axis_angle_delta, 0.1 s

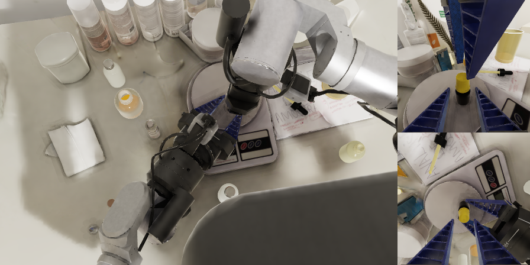R 369 -76 112, -1 -1 -100, -91 41 0, 35. L 369 -67 62, 69 -70 -18, -72 -70 -1, 45. Camera 139 37 895, 21 -3 -98, -16 -99 0

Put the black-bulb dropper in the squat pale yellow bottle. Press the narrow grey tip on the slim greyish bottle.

right position: -0.2 -3.0 -0.5; rotation: -0.17 -0.29 -0.94 6.8; gripper: 3.6
left position: -1.4 2.0 1.0; gripper: 4.8
